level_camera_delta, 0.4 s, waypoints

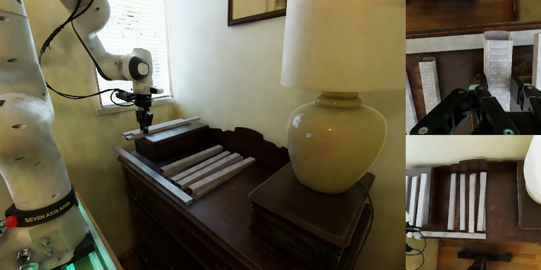R -275 297 867, -7 99 -8, -64 2 77, 32. Camera 463, -1 35 94, 100 1 0

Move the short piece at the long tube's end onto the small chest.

R495535513500494503468
